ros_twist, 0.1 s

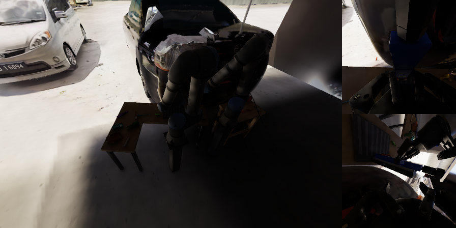R 447 0 798, 40 76 -52, 0 57 82, 88. L 428 100 710, 66 -27 -70, -37 -93 1, 45. Camera -509 482 1448, 66 -24 -71, -35 -94 0

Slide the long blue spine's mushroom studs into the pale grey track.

right_twist: {linear: {x: 0.000, y: 0.000, z: 0.000}, angular: {x: 0.00, y: 0.00, z: 0.00}}
right_gripper: {position: 0.088}
left_twist: {linear: {x: -0.007, y: 0.001, z: -0.002}, angular: {x: 0.00, y: 0.00, z: 0.00}}
left_gripper: {position: 0.005}
